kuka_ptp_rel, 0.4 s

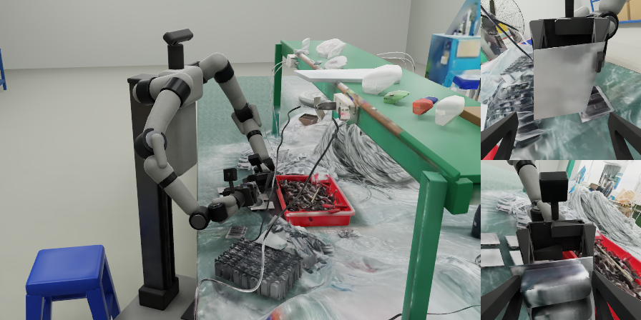R joints -13 61 -49 -77 54 -67 -75, 340 -171 137, 3 100 1, 96 -3 29, 59. L joints -23 29 -65 -80 9 -39 -24, 353 -113 107, 6 -100 -5, -94 -4 -33, 79. Camera 900 -1702 840, -34 88 -34, 93 36 0

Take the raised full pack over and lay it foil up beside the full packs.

R: PTP_REL {A1 1.14, A2 -0.50, A3 0.25, A4 -0.52, A5 2.78, A6 -0.25, A7 -1.51}
R: GRIP(54.5)
L: PTP_REL {A1 0.97, A2 -0.64, A3 0.43, A4 0.55, A5 0.54, A6 -1.06, A7 0.08}
L: GRIP(80.4)
